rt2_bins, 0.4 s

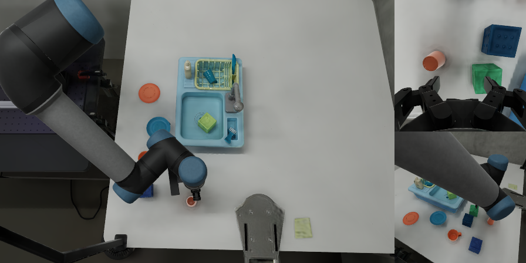R 581 -352 97, 0 0 -100, -17 99 0, 72. Camera 594 -456 1095, -1 29 -96, 100 2 0

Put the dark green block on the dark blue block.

0 129 153 120 128 128 134 38
